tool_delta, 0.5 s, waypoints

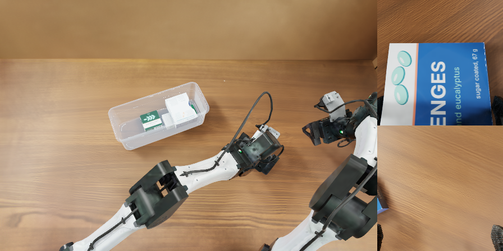R 408 777 410, -23 83 50, 93 2 38, 91. L 244 888 377, 41 75 52, 77 2 -64, 92. Camera 903, 1 88 47, 100 -1 0

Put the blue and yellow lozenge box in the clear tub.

R500500500500500500501 L500499502499500500482
